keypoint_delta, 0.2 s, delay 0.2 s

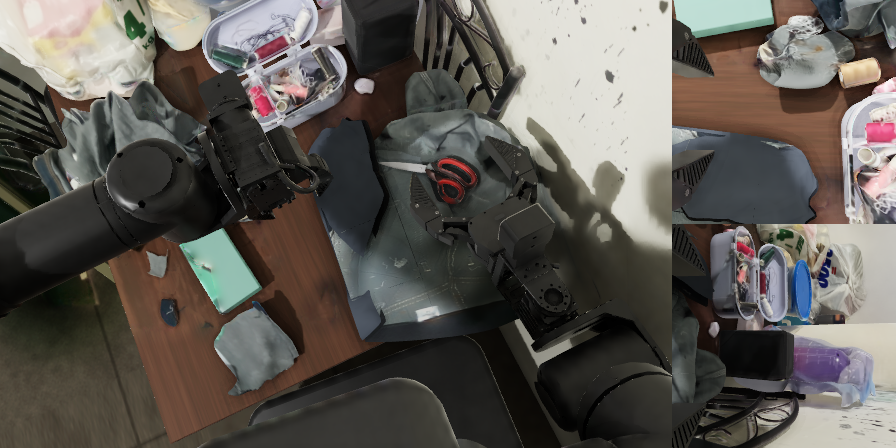R 92 708 284, -43 24 87, 90 0 44, 108. L -124 736 229, 1 100 1, 90 -1 43, 69. Camera 854, -8 97 25, 100 8 0

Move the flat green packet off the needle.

L495496498502502499494500495
